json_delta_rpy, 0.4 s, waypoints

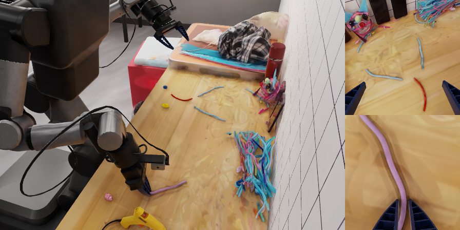R 331 -222 13, 33 9 -94, 27 -96 0, 13. L 248 414 255, 76 -31 -57, -39 -92 -3, 102. Camera 614 -822 831, -24 76 -61, 95 30 -1

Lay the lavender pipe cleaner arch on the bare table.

{"right": {"position": {"x": -0.2, "y": -0.2, "z": 5.2}, "rotation": {"roll": -0.1, "pitch": 0.0, "yaw": 0.0}, "grip": 0.00}}
